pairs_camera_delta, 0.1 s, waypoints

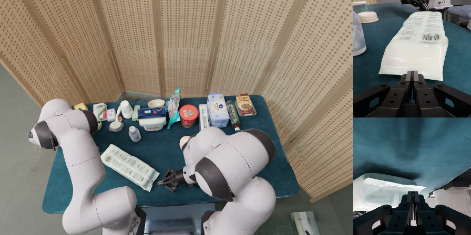R -79 344 1057, -85 37 38, 13 84 -53, 1. L -471 176 1176, 87 47 11, -36 79 -50, 1. Camera 1136, 0 -54 -84

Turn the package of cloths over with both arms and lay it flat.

R: rotation rx=+0.3 ry=+0.5 rz=-0.4 grip=-1 | L: position x=+2 y=+0 z=+0 rotation rx=-0.1 ry=+0.0 rz=+0.0 grip=-1
